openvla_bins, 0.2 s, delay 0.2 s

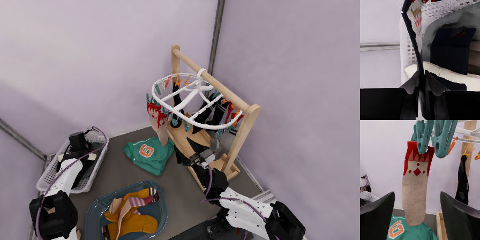R 12 103 688, -50 -87 5, 80 -44 40, 65. L -585 160 895, -56 -13 82, 66 53 53, 6. Camera 916, 0 -68 -73

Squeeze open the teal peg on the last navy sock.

128 128 128 128 128 128 195 130 130 133 123 125 130 0
